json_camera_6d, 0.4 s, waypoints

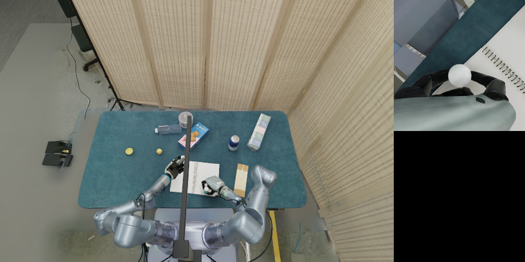R 55 354 1325, -40 71 57, -64 -67 38, 24, tips -1 104 106, -21 126 131, -26 79 87, -42 74 79, -59 69 77. L -77 153 1286, 66 -74 -11, -13 -25 96, 23, tips 2 93 116, 21 118 144, 30 69 105, 44 68 91, 58 62 77. Camera 1384, 0 -51 -86
{"right": {"position": [0.055, 0.354, 1.325], "rotation": [-0.656, 0.209, -0.725, -0.638, -0.668, 0.384], "gripper": 0.024, "thumb": [-0.001, 0.104, 0.106], "index": [-0.021, 0.126, 0.131], "middle": [-0.026, 0.079, 0.087], "ring": [-0.042, 0.074, 0.079], "little": [-0.059, 0.069, 0.077]}, "left": {"position": [-0.077, 0.153, 1.286], "rotation": [0.738, 0.620, 0.266, -0.132, -0.255, 0.958], "gripper": 0.023, "thumb": [0.002, 0.093, 0.116], "index": [0.021, 0.118, 0.144], "middle": [0.030, 0.069, 0.105], "ring": [0.044, 0.068, 0.091], "little": [0.058, 0.062, 0.077]}}

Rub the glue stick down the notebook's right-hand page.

{"right": {"position": [0.056, 0.319, 1.313], "rotation": [-0.560, -0.038, -0.828, -0.529, -0.752, 0.392], "gripper": 0.000, "thumb": [-0.001, 0.104, 0.106], "index": [-0.021, 0.126, 0.131], "middle": [-0.026, 0.079, 0.087], "ring": [-0.042, 0.074, 0.079], "little": [-0.059, 0.069, 0.077]}, "left": {"position": [-0.071, 0.154, 1.286], "rotation": [0.737, 0.622, 0.265, -0.129, -0.255, 0.958], "gripper": 0.000, "thumb": [0.002, 0.092, 0.116], "index": [0.021, 0.117, 0.144], "middle": [0.030, 0.069, 0.105], "ring": [0.044, 0.068, 0.091], "little": [0.058, 0.062, 0.077]}}
